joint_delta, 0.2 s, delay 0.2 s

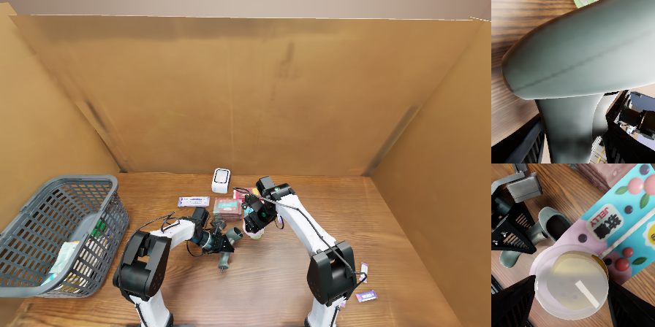R joints 22 106 95 -72 -19 -18, 334 -52 182, 3 36 -93, 65 -71 -25, 66. L joints -12 105 57 -37 48 -7, 279 58 72, -11 -74 -67, -6 -67 74, 50. Camera -45 -14 913, 71 0 -71, 1 -100 1

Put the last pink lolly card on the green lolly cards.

R495603584526629403494 L500500500500500500493
